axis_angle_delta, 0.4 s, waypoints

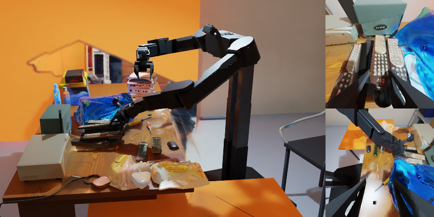R 398 -172 269, 19 74 -65, 97 -25 -1, 62. L 627 -14 90, 76 -32 -56, -39 -92 -1, 47. Camera 1008 1740 816, -33 -88 -34, -94 35 0

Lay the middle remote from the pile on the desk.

right position: 0.0 0.0 0.0; gripper: 6.4
left position: 0.6 4.5 3.9; rotation: -0.20 -0.02 0.98 2.2; gripper: 2.5
